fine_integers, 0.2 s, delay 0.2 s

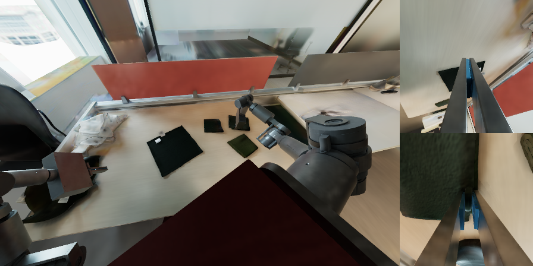R 399 -639 22, 11 -10 -99, -71 69 -15, 9. L 454 211 198, 32 -35 -88, 94 3 33, 0. Base. Head -34 50. Camera 46 -43 694, 53 -36 -77, -56 -83 0
39859,-63897,2228,-11888,28311,-2057,878,45442,21053,19823,19014,18413,-282,0,0,0,0,-5934,8715

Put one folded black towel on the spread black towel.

39728,-63665,3035,-11945,28324,-2197,0,45442,21053,19828,19008,18414,-284,0,-5,0,5,-5918,8722
